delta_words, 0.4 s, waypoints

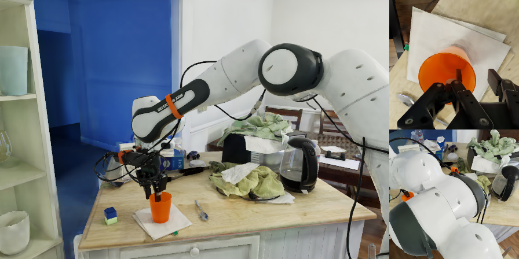R -137 435 805, 8 99 -8, -77 11 63, 43. Camera 507, 0 23 97, 100 -2 0

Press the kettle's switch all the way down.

R right 1 up 2 away 2 tipaway 0 close 1
